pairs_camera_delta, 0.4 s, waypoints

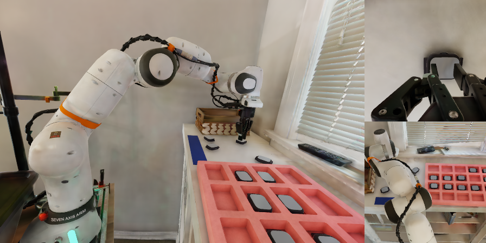R 314 83 759, -6 96 26, 76 -12 64, 29. Camera 286, 7 -96 -26

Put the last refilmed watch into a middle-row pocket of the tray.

position x=-1 y=+4 z=+1 rotation rx=-0.5 ry=-0.7 rz=+0.3 grip=+38
